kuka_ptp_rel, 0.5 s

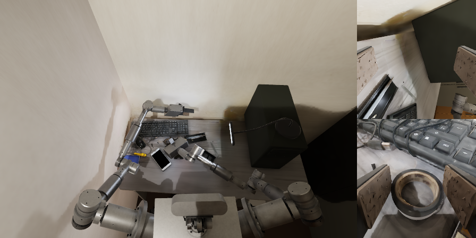R joints 135 -112 -120 -71 -2 46 30, 505 140 27, 68 51 -53, 59 -81 -1, 50. L joints 27 106 -98 -49 -71 68 -1, 638 -19 177, 8 -94 -34, -34 -34 88, 77. Camera -84 43 1230, 54 1 -84, -2 -100 -3

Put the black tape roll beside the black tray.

R: PTP_REL {A1 0.81, A2 -0.02, A3 0.83, A4 -2.69, A5 0.79, A6 3.31, A7 -0.93}
R: GRIP(41.8)
L: GRIP(77.6)
